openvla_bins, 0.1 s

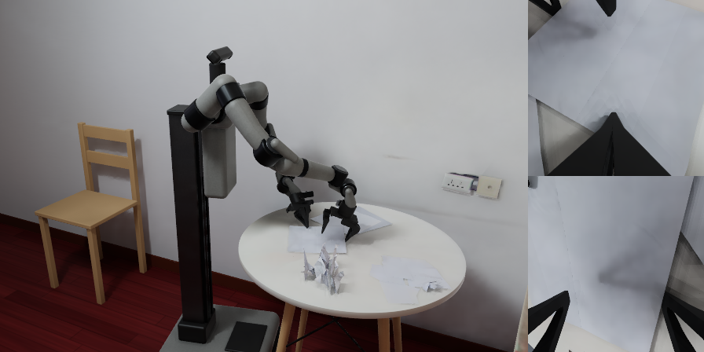R 260 216 1741, -34 87 35, 94 35 5, 89. L 168 192 1848, 29 85 -43, -92 13 -37, 0. Base. Camera 828, 0 -94 -34

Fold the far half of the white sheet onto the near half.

124 128 127 128 127 132 254 128 128 128 128 128 128 0 128 128 128
